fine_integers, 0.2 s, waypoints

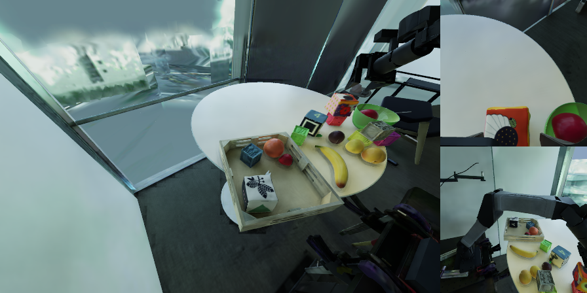R 462 -362 179, 54 -49 -69, -68 -74 -1, 74. Camera 307 422 423, 58 -39 -72, -56 -83 0
46157,-36159,17932,24708,-9661,10652,7400

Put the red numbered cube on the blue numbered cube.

46988,-36112,16657,24639,-9529,10757,7400
